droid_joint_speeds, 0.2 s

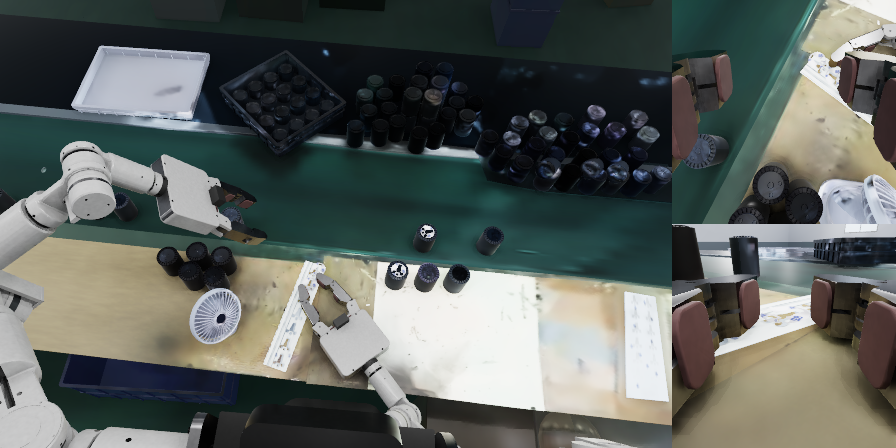R joints 100 -85 -145 -76 -113 15 127, 508 92 19, 77 63 -5, 63 -77 -4, 50. L joints -152 -46 144 -110 -81 76 10, 572 234 262, 24 -52 -82, -92 -38 -3, 98. Camera 19 -8 1278, 48 3 -88, 8 -100 1

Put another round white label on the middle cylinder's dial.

[0.00, 0.00, 0.01, -0.01, 0.00, -0.02, -0.01, 0.58, 0.00, 0.00, 0.00, 0.00, 0.00, 0.00, 0.00, 0.06]
